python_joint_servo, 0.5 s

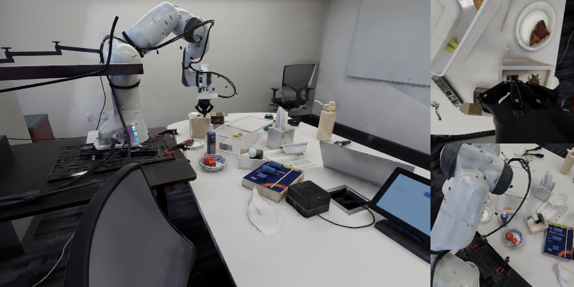R joints 11 53 29 -101 -39 143 -14, 497 402 137, 0 0 -100, -97 26 0, 0. Camera -42 -1002 580, 37 84 -39, 92 -40 0
arm.servo_j([0.185, 0.926, 0.508, -1.764, -0.687, 2.501, -0.241])
arm.gripper.move(0.000)

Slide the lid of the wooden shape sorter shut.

arm.servo_j([0.140, 0.840, 0.595, -1.769, -0.650, 2.397, -0.257])
arm.gripper.move(0.040)
